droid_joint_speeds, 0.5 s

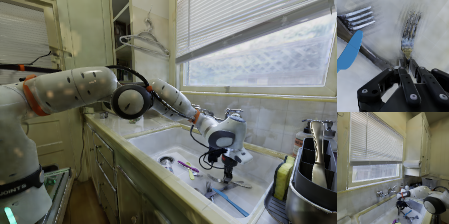R joints -5 75 -7 -51 20 129 26, 783 -86 19, 9 16 -98, 70 69 17, 14. Camera 233 -518 494, 44 88 -18, 89 -45 0

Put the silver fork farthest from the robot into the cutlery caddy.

[-0.01, -0.01, 0.01, -0.01, 0.00, -0.01, -0.01, 0.99]
